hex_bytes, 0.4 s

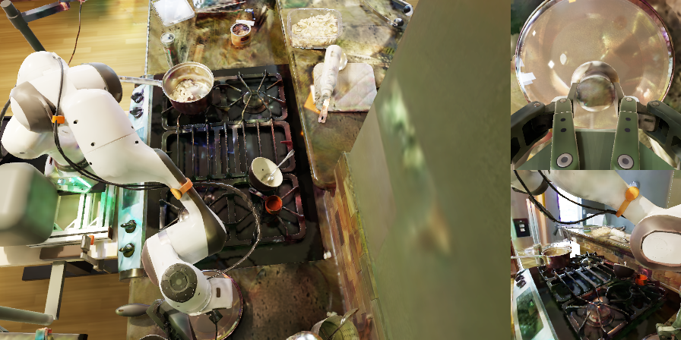R -152 1037 112, 0 100 -1, 73 0 -69, 40. Camera 1110, -1 89 45, 100 1 0

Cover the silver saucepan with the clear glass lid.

90969C450800800800FE8
